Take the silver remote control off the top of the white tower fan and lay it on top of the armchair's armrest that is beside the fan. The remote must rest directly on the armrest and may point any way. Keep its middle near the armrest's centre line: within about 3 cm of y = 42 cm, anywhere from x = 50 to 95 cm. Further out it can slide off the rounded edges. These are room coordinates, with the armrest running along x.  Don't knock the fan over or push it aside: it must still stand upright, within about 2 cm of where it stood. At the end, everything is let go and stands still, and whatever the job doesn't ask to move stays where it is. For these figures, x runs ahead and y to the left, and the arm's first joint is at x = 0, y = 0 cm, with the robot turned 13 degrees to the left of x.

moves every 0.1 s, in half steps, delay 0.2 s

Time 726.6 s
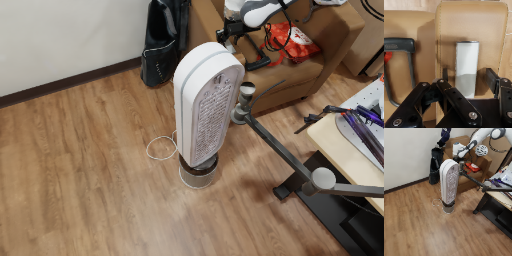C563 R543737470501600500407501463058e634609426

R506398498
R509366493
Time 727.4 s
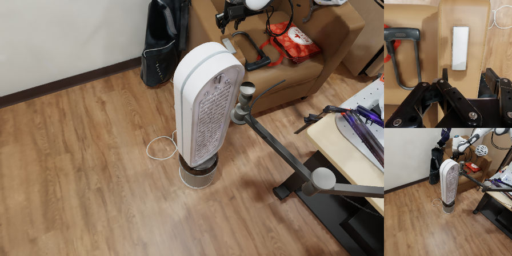C563 R541718472501600505407503462058e637599423

R511496483492502501500
R505492490
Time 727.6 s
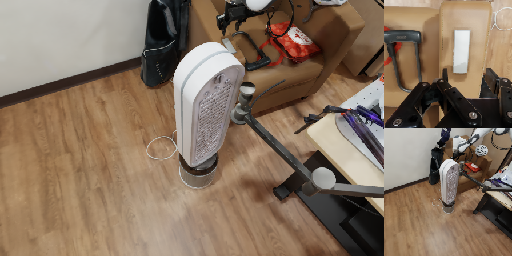C563 R542719471502600503407503463058e637598424

R504490494
R502492496
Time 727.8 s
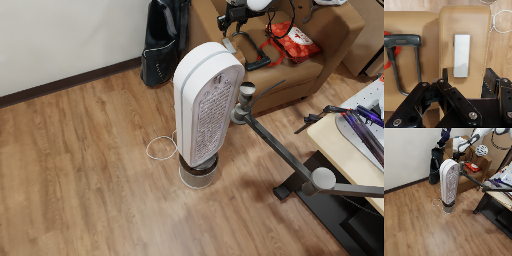C563 R543719470501600501407502464058e638598424

R500496498
hold
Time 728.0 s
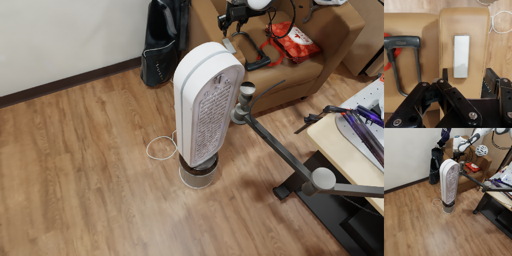C563 R543718470501600500407501464058e638597424

hold
R500504502
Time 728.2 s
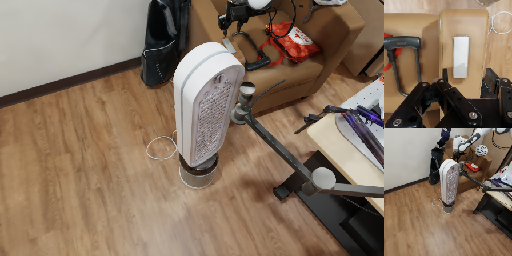C563 R543717469501600500407501464058e638597424

R498504502
R498502502
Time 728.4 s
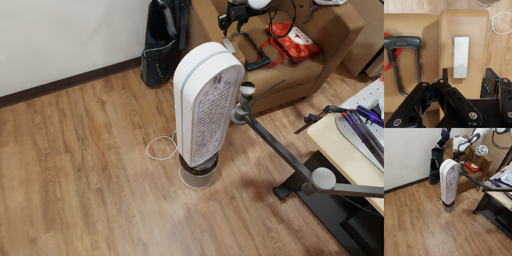C563 R543717469501600500407501463058e638597424

R498502504
R498502504
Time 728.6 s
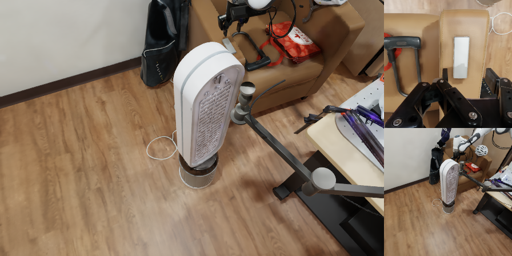C563 R543717469501600500407501463058e638597424

R498502504
R498502504
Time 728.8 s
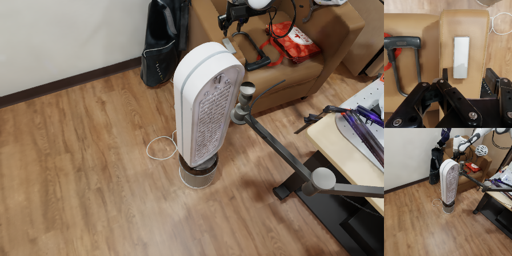C563 R543717469501600500407501463058e638597424

R498502504
R498502502
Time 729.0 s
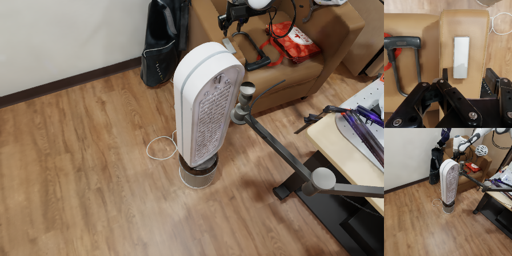C563 R543717469501600500407501463058e638597424

R498502502
R498502502
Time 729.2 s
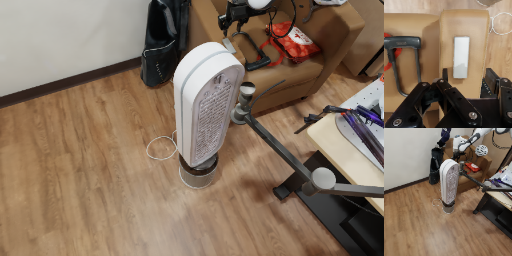C563 R543717469501600500407501463058e638597424

R498502502
R498502502
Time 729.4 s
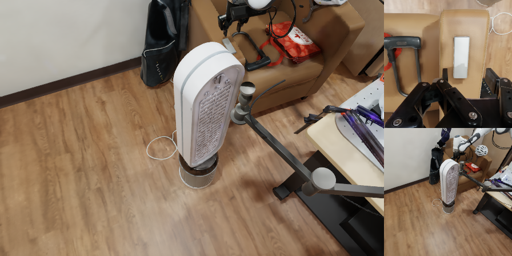C563 R543717469501600500407501463058e638597424

hold
R496502500
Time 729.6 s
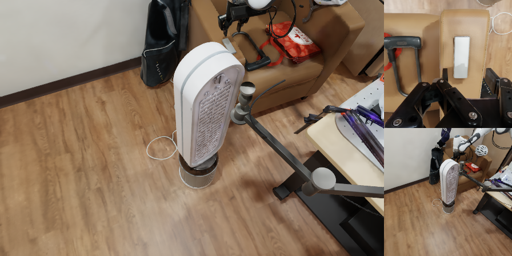C563 R543717470502600500407501463058e638597424

R496502500
R496502500
done
